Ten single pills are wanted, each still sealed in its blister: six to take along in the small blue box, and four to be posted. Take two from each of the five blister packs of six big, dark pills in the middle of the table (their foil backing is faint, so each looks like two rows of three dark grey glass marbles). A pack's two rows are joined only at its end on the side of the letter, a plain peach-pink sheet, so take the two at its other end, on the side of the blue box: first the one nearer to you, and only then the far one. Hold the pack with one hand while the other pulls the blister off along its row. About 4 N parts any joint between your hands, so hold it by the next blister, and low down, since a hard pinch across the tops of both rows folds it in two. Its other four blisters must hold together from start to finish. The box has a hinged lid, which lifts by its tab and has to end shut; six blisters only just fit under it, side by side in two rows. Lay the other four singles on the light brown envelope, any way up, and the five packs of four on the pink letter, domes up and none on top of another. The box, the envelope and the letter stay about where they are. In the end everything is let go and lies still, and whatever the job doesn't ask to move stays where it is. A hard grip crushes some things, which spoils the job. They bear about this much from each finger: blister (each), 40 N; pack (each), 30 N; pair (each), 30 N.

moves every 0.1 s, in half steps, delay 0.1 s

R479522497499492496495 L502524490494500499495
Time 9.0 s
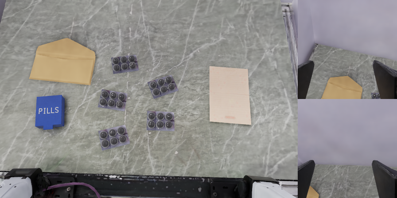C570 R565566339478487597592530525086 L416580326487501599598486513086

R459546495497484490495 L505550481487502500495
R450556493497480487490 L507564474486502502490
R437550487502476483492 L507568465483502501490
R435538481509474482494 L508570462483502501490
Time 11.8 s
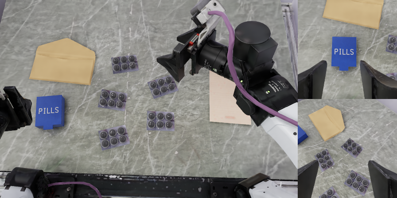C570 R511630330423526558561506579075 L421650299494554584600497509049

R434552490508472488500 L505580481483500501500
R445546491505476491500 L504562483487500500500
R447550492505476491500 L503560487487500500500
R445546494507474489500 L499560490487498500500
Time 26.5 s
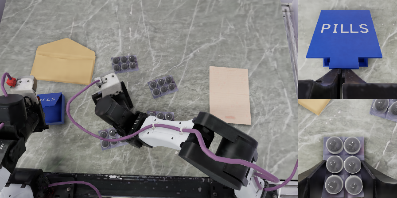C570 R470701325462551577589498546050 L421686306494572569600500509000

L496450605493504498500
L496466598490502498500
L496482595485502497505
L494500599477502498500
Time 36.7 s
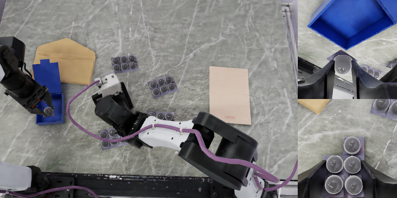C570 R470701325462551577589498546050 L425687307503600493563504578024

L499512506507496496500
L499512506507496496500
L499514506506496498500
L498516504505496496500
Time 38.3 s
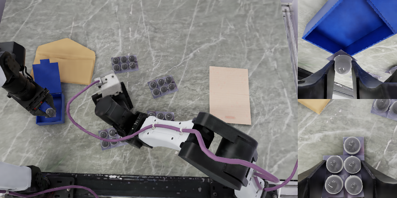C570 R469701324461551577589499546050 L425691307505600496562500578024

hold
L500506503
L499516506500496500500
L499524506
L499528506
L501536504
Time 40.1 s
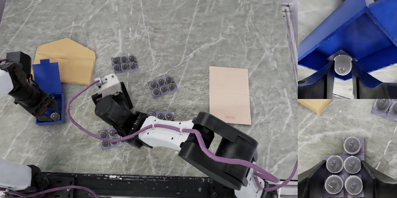C570 R469701324461551577589499546050 L425702306505600497561499579024

L500506500
L500506500498500501514
L500506500498500501506
L500504497
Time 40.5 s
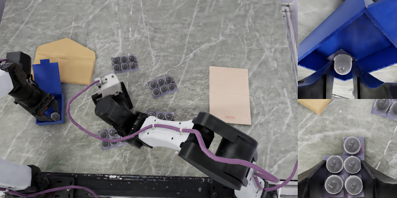C570 R469701324461551577589499546050 L425702307505600498561499579029

L499504496
L499504496
L500504497
L500504497
L500504497
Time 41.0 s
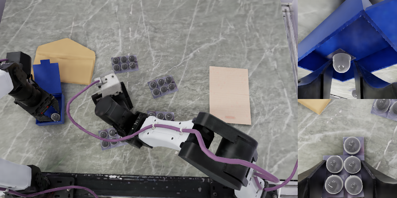C570 R469701324461551577589499546050 L425702307505600498561499579030

hold
L499478498
L500456500
L511420517500508500508
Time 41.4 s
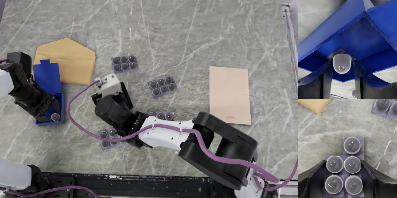C570 R469701324461551577589499546050 L425702306505600497561500580030

L522386536503516500508
L543388558507524502506
L560410559508528504500
L568438547503530503500
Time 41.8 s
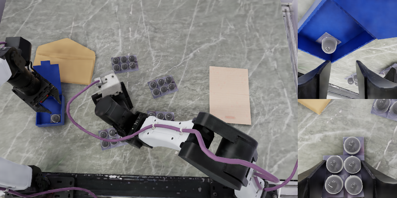C570 R469701324461551577589499546050 L429690313504600499566498575037

L547464528497520503500
L547474531498518504500
L554474536501518504500
L572470549504522505500
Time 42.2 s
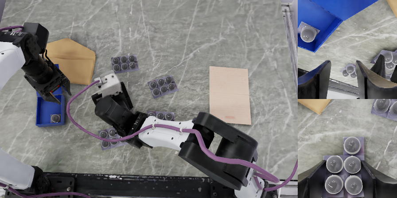C570 R469701324461551577589499546050 L438686318504600497575499566037

L557474543505518503500
L559478536507518505500
L560480531505518506500
L578478537505524506500
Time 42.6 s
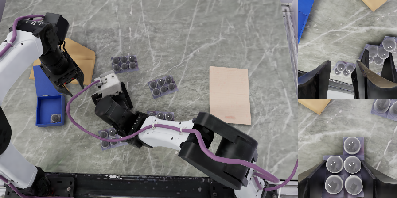C570 R469701324461551577589499546050 L447685323503600498581499559037

L564480533507520505500
L563486525505516503500
L564488520505514503500
L579490523507516505500
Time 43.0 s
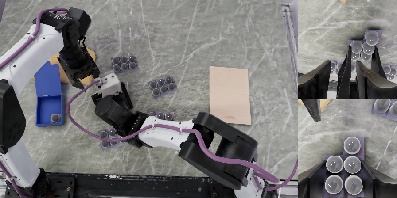C570 R469701324461551577589499546050 L457685327502600498586499550037

L569490518507516505500
L554502512505508503500
L535510510505502503500
L529516512507500502500
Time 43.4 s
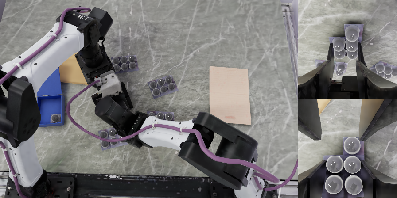C570 R469701324461551577589499546050 L467687328501600498590500544037

L530516514507500502500
L526516515508502501500
L516516516508502501500
L510516515508502501500
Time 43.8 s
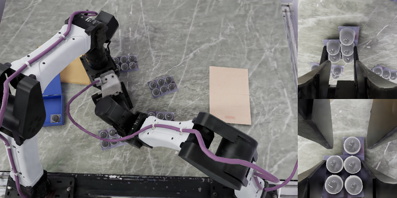C570 R469701324461551577589499546050 L470690328500600498590501544037

L506514510508502501500
L505518506
L504520505
L505518506
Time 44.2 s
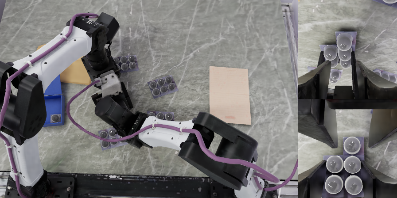C570 R469701324461551577589499546050 L471692328501600499590500544037

L505514506
L505510506
L505506506
L504504505
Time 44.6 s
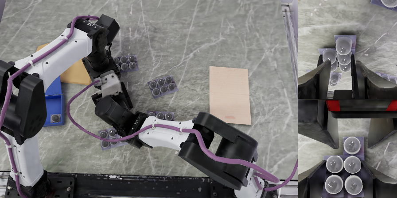C570 R469701324461551577589499546050 L471694329501600500590499544037

L503504503
L503502503
hold
hold
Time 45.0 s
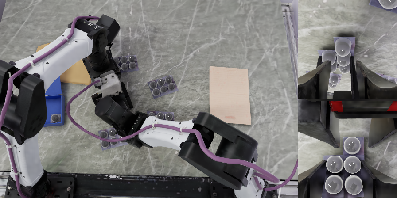C570 R469701324461551577589499546050 L471694329500600501590499544037

hold
hold
hold
hold
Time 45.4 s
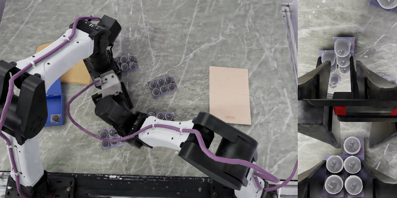C570 R469701324461551577589499546050 L471695329500600502590500543037

L497500500499496498500
L494500499
L494512499
L494526499
L494536499
L496542501
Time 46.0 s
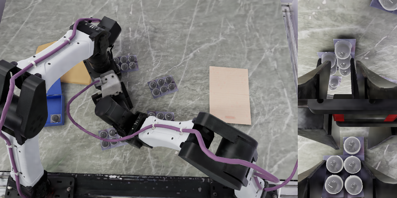C570 R469701324461551577589499546050 L471696329499600501590500544037

L498534504
L498522507
L499510508
L498502507
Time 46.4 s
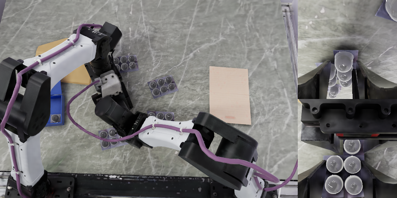C570 R469701324461551577589499546050 L471701328499600501590500544037

L497500503
L496500501
L494500499
L496500498
L499498498499498498494
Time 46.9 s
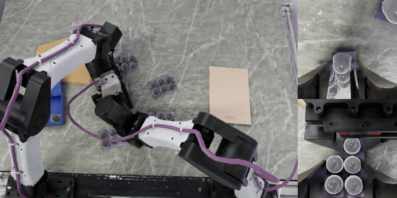C570 R469701324461551577589499546050 L471702329499600501590500544037

L500496500500498500494
L498496501500498500488
L500496500500498500488
L498496501500498500488
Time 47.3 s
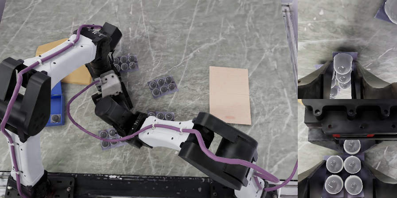C570 R469701324461551577589499546050 L471702329499600501590500545027

L500496500500500500489
L500496500500500500494
L500496500500500500494
L500496500500500500494
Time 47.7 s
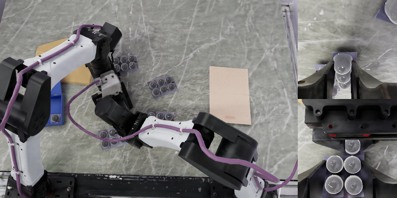C570 R469701324461551577589499546050 L471702329499600501589500545023

L500496500500500500504
L497496505
L495496512
L490496519
L486496527
L484494537
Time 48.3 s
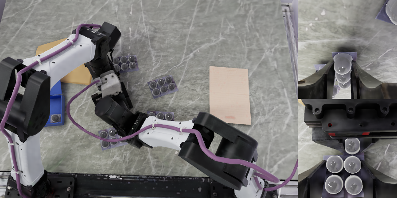C570 R469701325461550577589499546050 L470702329500600500589500546023

R503504497 L482494544
R506506498 L468472543506504501500
R506506498 L454450539508504501500
R506490498 L436438514507512505500
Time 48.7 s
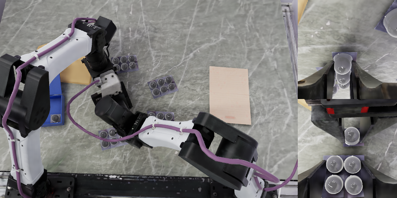C570 R469701325460550577589499546050 L467700333501600499588500548023

R506474495 L429430497508520509500
R505458496 L424420488512528508500
R503462497 L441430489512526508500
R518456503501494502500 L432446478509528511500
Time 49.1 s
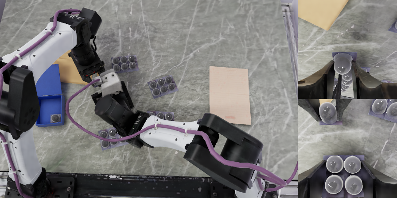C570 R470697324461551577589499546050 L458693334499600501589500545023

R534454506502486499500 L425462469506530513500
R548448504500478497500 L411468462504532515500
R540456508500480497500 L424468472506528513500
R547468513500474497500 L425464476510528512500
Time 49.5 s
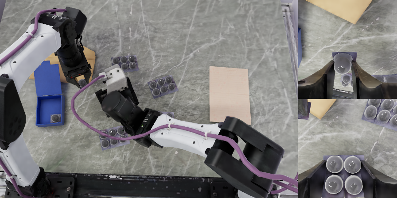C570 R475689324457550575587500549050 L448688330496600502593503537023

R553488510499468496500 L424468475510532512500
R573500509496460493500 L412472467509534514500
R553496513497466497500 L429476481510530512500
R546484514501462502500 L426480484512530514500
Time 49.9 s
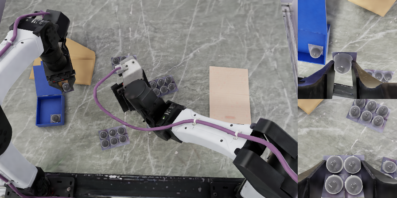C570 R486685327451552570582499557050 L436684324492600504596506528023

R543488508501458502500 L425488482512532514500
R560496507500454500500 L413492474512534514500
R547496510501462502500 L427488485513528513500
R546494508501460502500 L441500495513524510500
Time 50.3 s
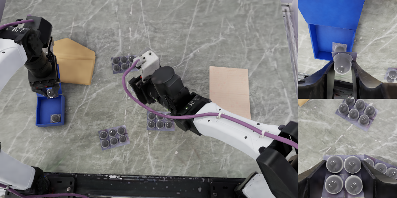C570 R497683331443552564574500567050 L425683318489599506598510518023

R547500503501454502500 L456516503512520508500
R561506501500450500500 L457532499508516506500
R552508500500460500500 L466526503507512505500
R549506496500456500500 L478518511509510505500
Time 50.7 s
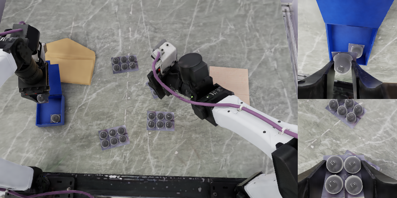C570 R510681336435551556565499576050 L418687315488599507598511513023

R546506493498452501500 L490514519512510505500
R560506497498448501500 L494518515511510504500
R549500503500458503500 L496514514509508505500
R544494505501454504500 L496512514508508504500
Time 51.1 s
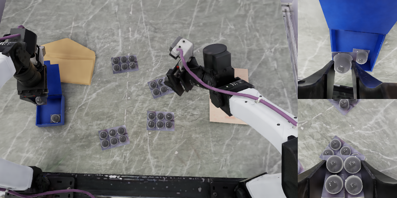C570 R519681336429552547555499584050 L417689315488599508599511512023

R542500504498450504500 L496512514508508504500
R556508505495446504500 L495518512508506504500
R549516503494458505500 L495516509507506505500
R548520491492456506500 L496510511505506503500
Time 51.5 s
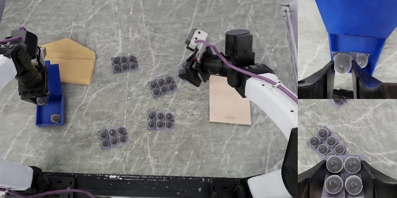C570 R530678341423552537542496591050 L417691315488599510599511512023

R545520486491452508500 L497504513505508503500
R559516495492450509500 L496504511505506503500
R550514495492460509500 L498504510505508503500
R548520483489464512500 L498504510505506503500
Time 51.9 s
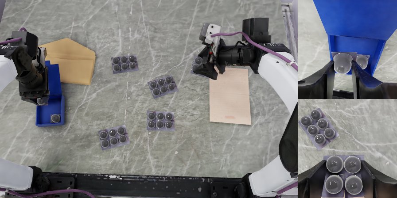C570 R540679345420554525527494596050 L417692316488599510599511512023

R545520476486464514500 L496502508504506505500
R553516489489466517500 L497500505
R546516490489474517500 L497500503
R537526479487482519500
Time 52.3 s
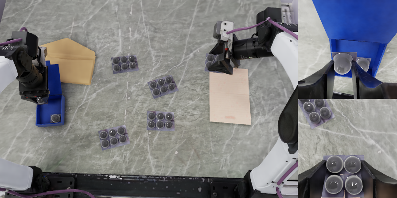C570 R551681348419556515514494599050 L416692317486598512599512510023

R518528475487486519500
R511528483490490519500
R509526492490494519500
R505528493490498519500
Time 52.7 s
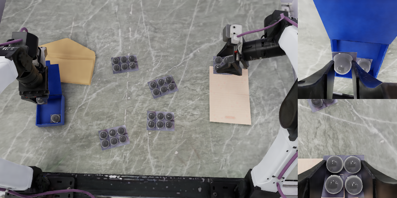C570 R557685346418557508507495600050 L416692317486598513599513510023

R498526494491500518500
R488526492491500518500
R485524492491500518500
R485530492489500517500
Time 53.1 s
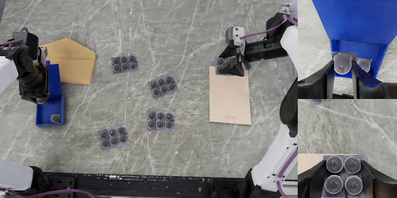C570 R559687347418556508506494600050 L416692317486598513599513510023

R485536489489502517500
R485540489489502517500
R485534489489502517500
R485526492489502517500
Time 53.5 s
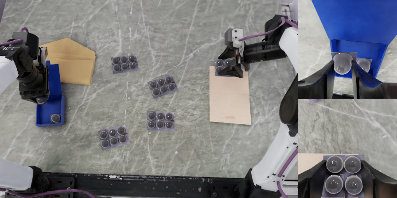C570 R559689346418556508506495600050 L416692317486598513599513510023

R486522493489502517500
R485520492489502517500
R485518492489502517500
R485518492489502517500
